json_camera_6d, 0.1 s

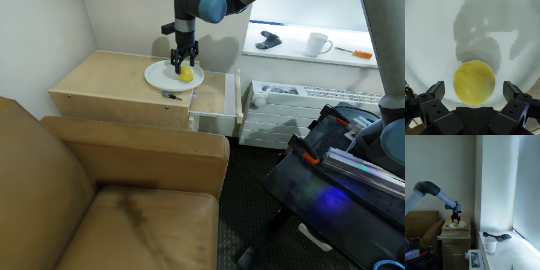R -72 -280 831, -6 69 72, 59 -56 59, 85. Camera 469, 6 -69 -72
{"arm": {"position": [-0.072, -0.280, 0.831], "rotation": [-0.806, -0.459, 0.374, 0.589, -0.557, 0.586], "gripper": 0.085}}

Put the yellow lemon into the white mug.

{"arm": {"position": [-0.072, -0.277, 0.834], "rotation": [-0.806, -0.460, 0.372, 0.588, -0.557, 0.586], "gripper": 0.085}}
